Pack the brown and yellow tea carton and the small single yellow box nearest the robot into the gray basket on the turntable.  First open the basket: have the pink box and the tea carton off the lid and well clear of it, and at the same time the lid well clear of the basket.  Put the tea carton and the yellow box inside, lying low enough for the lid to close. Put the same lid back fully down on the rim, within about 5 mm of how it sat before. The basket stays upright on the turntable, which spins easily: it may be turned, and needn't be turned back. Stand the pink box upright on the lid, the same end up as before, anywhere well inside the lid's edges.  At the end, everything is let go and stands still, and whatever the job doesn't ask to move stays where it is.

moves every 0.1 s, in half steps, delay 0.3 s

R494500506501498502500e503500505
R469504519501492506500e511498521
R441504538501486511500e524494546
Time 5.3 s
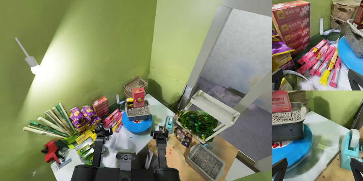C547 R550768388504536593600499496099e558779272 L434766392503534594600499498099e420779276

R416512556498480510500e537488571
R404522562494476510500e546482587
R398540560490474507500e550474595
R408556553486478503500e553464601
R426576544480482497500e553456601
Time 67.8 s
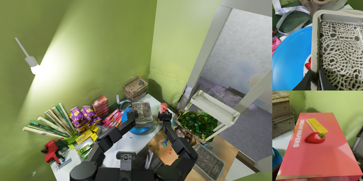C547 R570777438502526597600501498087e597739325 L494778433504571570598485510012e437742352

L503504496
L501504497
L503502496
L503502496
L503502496
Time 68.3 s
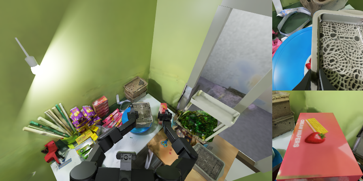C547 R570777438502526597600501498087e597739325 L494778433501570571599488510012e438742352

L503502496
L505502497
L503502496
hold
hold
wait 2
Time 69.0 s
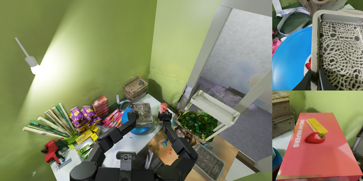C547 R570777438502526597600501498087e597739325 L494779433502570571599488509012e438742352

R500502500502500499460 L498502501500498500533
R500500500502500499460 L498502501500498500533
R499504498500500500460 L500500500499500498527
R499502498500500500460 L501496502499500498508
R499502498500500500460 L499496503
R499502498500500500460 L497496504
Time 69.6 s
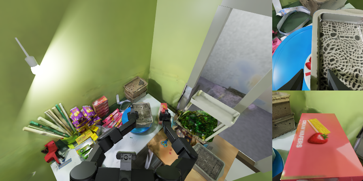C547 R570777438502525597600501498053e596739325 L494779432502570571599488509039e438742352

R499502498500500500460 L501496502
R499484498 L501484502
R499466498 L501474502
R502428499 L499454503
R503392501 L501428506
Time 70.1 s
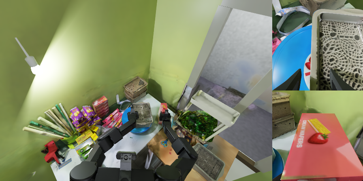C547 R570777438502525597600501497051e597739325 L494779432502571571599488509043e438742352

R504348507509498500490 L475408500507502501500
R500318513512498501490 L448404487507502501500
R495306512514496501490 L411422473507502501500
R493310508514496501490 L394438463507504501500
R470328500514498501490 L392448453506504499500
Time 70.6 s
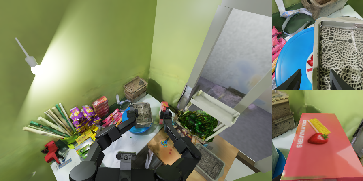C547 R570765436504533594600500496051e601733324 L491769430501573568599488511043e433737355

R446340497514498501490 L392450451506504499500
R397384489513494502490 L408454454504504500500
R363422484512494501490 L417460458e415496459
R333460480506490503490 L439470466e437504463
R329472480505488504490 L453482471
